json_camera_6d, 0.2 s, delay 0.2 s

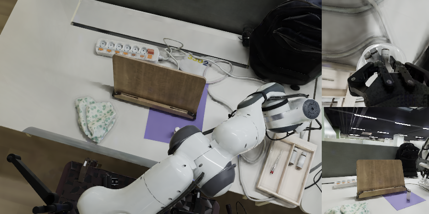R 496 37 1327, -5 9 100, 11 -99 9, 27. Camera 1322, 0 -30 -96
{"arm": {"position": [0.496, 0.037, 1.327], "rotation": [-0.993, -0.114, -0.037, 0.110, -0.990, 0.091], "gripper": 0.027}}

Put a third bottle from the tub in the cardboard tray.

{"arm": {"position": [0.491, 0.036, 1.316], "rotation": [-0.993, -0.113, -0.037, 0.109, -0.990, 0.092], "gripper": 0.000}}
